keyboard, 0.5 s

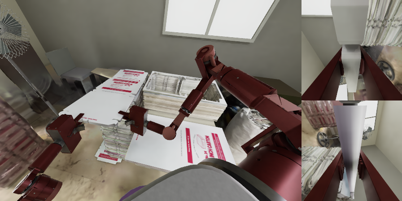R -150 461 402, -91 5 42, 2 -99 15, 17. L -355 452 365, 1 15 99, -3 99 -15, 17. Base. Head -28 40. Camera 693, 3 65 76, 100 -5 0

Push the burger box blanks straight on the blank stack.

R> d8 f12 w39 i2 j1 x3 L> d6 f12 w41 i2 j1 x3 B 0 0 0.2
